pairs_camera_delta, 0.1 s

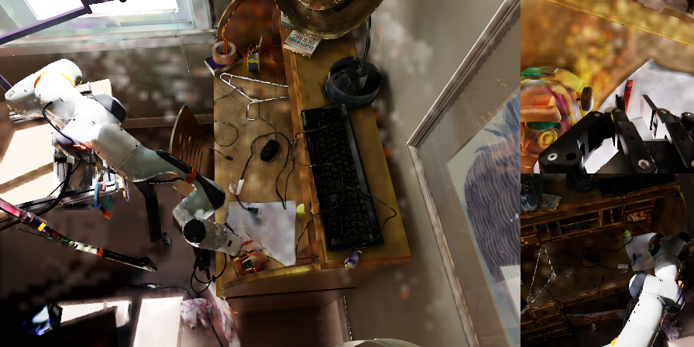R -87 263 1309, 31 32 90, -33 -85 41, 22. Camera 1320, -1 -44 -90

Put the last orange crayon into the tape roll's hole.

position x=+3 y=+7 z=+13 rotation rx=-0.2 ry=+1.7 rz=+0.2 grip=+1
